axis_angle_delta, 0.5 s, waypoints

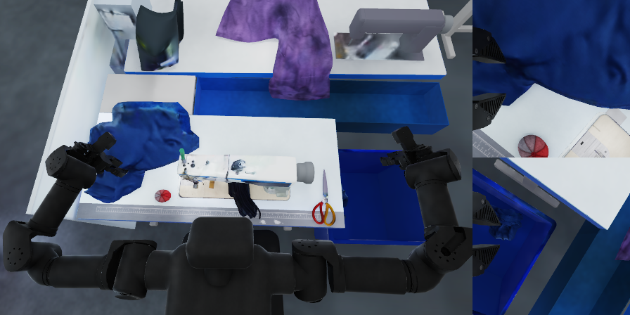R 412 -668 154, 32 0 -95, 45 -88 15, 26. L 378 451 135, 9 -17 -98, -77 -64 4, 41. Camera 68 -50 1209, 31 1 -95, 0 -100 -1

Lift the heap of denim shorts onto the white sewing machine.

right position: 1.7 3.3 2.2; rotation: 0.55 -0.36 0.75 7.2; gripper: 3.3
left position: 3.6 2.1 -0.5; rotation: 0.01 -0.20 0.98 8.9; gripper: 4.0
